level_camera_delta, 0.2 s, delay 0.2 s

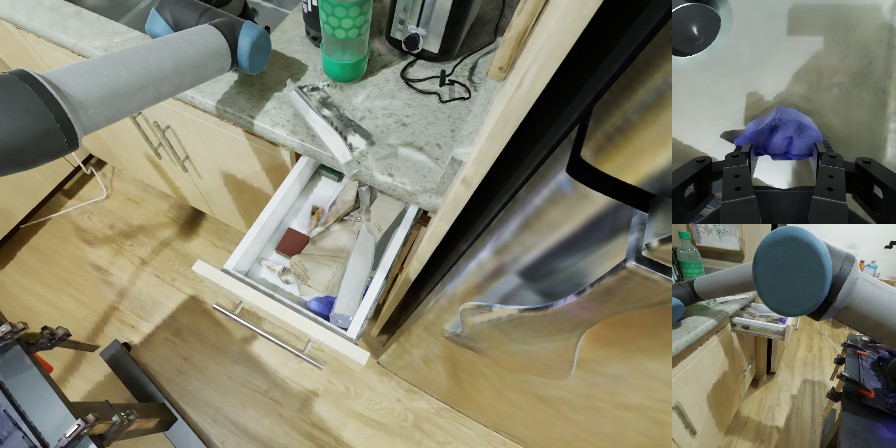R -205 600 789, 11 92 38, 95 2 -31, 41. Camera 640, 0 89 45, 100 0 0

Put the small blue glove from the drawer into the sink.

R499503499499500500466
